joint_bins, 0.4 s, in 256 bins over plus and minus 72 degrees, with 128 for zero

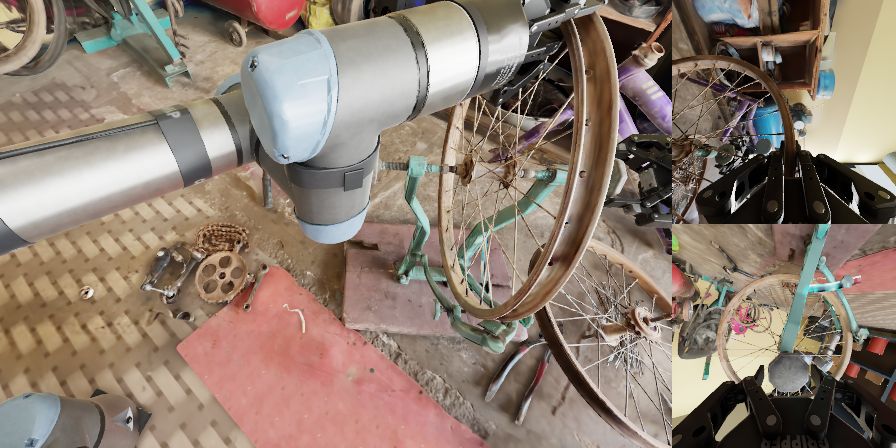R joints -85 -127 -53 -181 170 -18, 589 -268 404, -26 96 0, -92 -25 -29, 76. L joints -123 -104 -85 7 81 -89, 544 -103 616, 75 -66 -3, 1 -3 100, 17. Camera 152 4 751, 54 19 -82, 33 -94 -1

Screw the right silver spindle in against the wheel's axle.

128 128 128 127 128 126 220 128 128 128 128 128 128 1
